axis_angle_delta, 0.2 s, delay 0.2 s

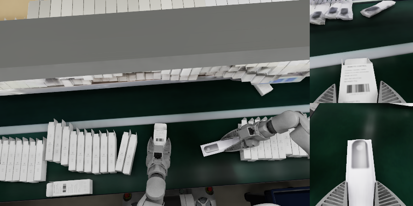R 319 -275 25, -8 61 -79, 99 14 0, 44. L 358 33 38, 76 -11 -64, -14 -99 1, 71. Camera 77 57 1313, 35 -1 -94, -7 -100 -2

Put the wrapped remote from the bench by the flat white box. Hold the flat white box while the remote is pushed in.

right position: -0.4 0.9 2.0; rotation: -0.19 0.00 -0.98 2.0; gripper: 3.9
left position: -1.7 -0.5 0.7; rotation: 0.04 -0.01 -1.00 15.8; gripper: 7.0
